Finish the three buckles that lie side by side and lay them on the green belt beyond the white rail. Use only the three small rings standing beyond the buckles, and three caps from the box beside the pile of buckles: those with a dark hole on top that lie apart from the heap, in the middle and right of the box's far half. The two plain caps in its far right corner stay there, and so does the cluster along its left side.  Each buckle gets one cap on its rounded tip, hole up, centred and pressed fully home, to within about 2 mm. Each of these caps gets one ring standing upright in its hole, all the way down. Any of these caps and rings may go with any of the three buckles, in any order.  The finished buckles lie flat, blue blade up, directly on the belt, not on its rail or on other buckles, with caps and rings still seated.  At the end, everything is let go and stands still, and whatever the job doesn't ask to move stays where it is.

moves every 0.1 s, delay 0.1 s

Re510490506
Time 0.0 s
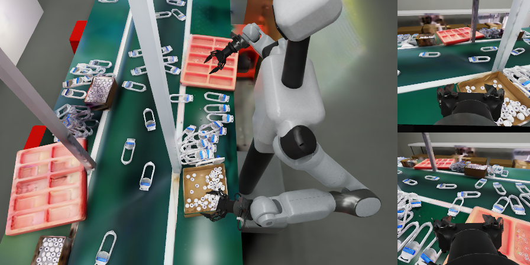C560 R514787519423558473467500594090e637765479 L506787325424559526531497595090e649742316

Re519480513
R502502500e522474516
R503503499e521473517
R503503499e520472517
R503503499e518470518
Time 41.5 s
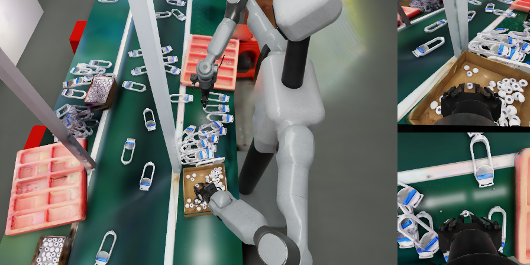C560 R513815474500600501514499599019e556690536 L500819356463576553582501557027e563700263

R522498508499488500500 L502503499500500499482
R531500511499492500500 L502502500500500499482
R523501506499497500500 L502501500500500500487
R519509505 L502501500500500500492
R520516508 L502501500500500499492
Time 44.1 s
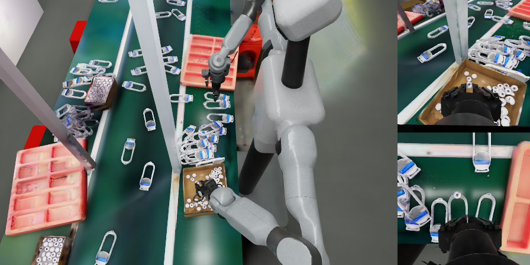C560 R528811480500600500498500600005e578694542 L500808355464577553582500557018e575699261

R498493498
R499493499
R499493499
R498493498e502496500
R499495499e500495500
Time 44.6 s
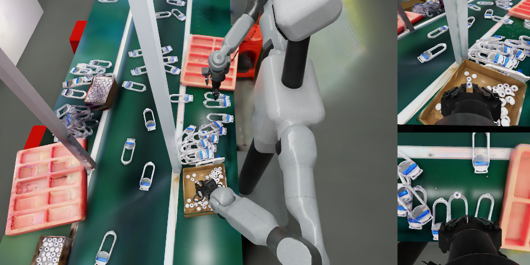C560 R528808480500600500499500600005e580695542 L500808355464577553582500557018e575699261

R498496499
R498498498
R499499498
hold
hold
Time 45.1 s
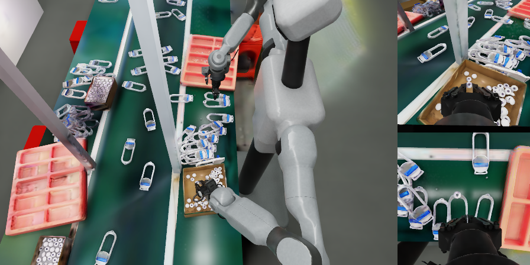C560 R527807480500600500498500600005e576691541 L500808355464577553582500557018e574699261

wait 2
R488500492 L507494511500504500490
R475500483500502500495 L513487523500508500490
R471500487502501500495 L514484527500509501490
R471501486502500500495 L512486528500508501490
R470502483502501500495e447477475 L512488531500508500490
R470502483502501500495e453483475 L510489531500508500490
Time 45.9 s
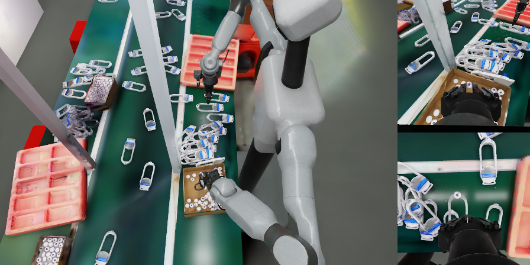C560 R516807471499600499503501600005e556680535 L506802367470577557589500546018e570699262

R470501483501501500495 L507494532501506500490
R469501481500502500495 L504497534501504500490
R469501482501502500495 L505499532500503500490e465506510
R469501482501502500495 L504500533500503500490e465509512
R468501480500502501495e474508482 L504500535500503500490
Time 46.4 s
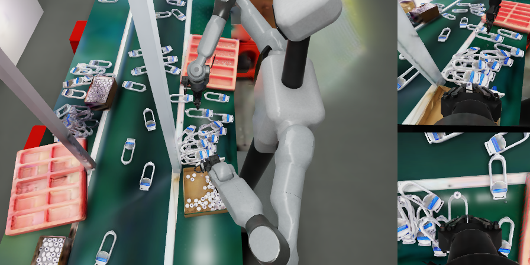C560 R501807462500600500508500600005e537676524 L508800383475577559592501539018e552699266

R469501481500502501495e478513486 L503500533500504500490
R471502480500502500495 L503500533500504500490
R469502480500502500495 L501501533500503500490
R472503479500503500495e489547498 L501501531500503500490
R473503478499504500495e489548495 L500502531500503500490
